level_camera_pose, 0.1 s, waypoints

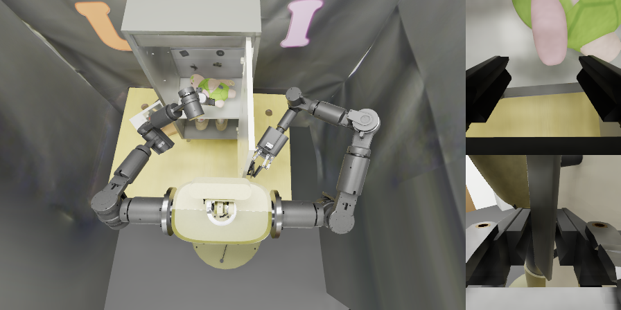R 93 901 217, -55 27 -79, -82 0 57, 20. L -140 965 586, 3 90 43, 100 0 -8, 61. Camera 1421, 1 95 31, 100 -1 0
R523725304445527421418500557020 L465741396503590543600500492061

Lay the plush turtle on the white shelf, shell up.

R523725304444527422419500558016 L454743384506596527599497488062
